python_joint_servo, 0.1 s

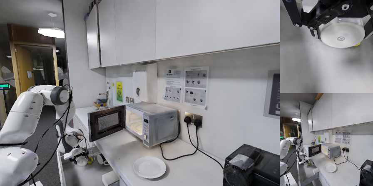R joints 23 28 5 -133 -80 166 50, 445 268 -162, 34 -6 -94, 77 -56 32, 88. Camera -57 -754 548, 77 62 -14, 63 -78 -1
arm.servo_j([0.401, 0.482, 0.094, -2.314, -1.399, 2.889, 0.866])
arm.gripper.move(0.088)

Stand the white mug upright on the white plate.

arm.servo_j([0.373, 0.491, 0.182, -2.273, -1.020, 2.731, 0.538])
